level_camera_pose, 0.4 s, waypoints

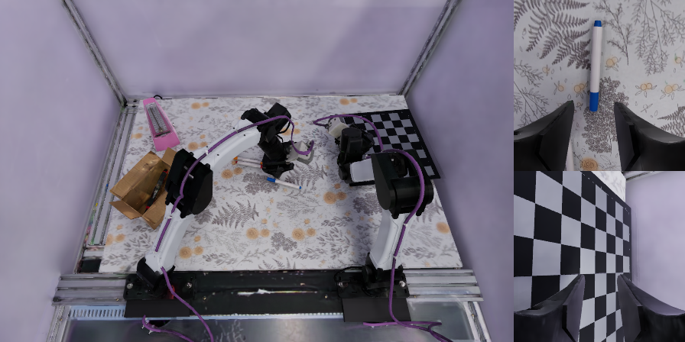R 367 875 649, 41 32 86, 53 -85 6, 34. L 65 864 516, 50 86 -13, -25 0 -97, 38. Camera 958, -1 86 51, 100 1 0
R592719412541532586553415506034 L516716379550586487475500403038

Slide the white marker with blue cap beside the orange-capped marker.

L520721379551585484472499404039
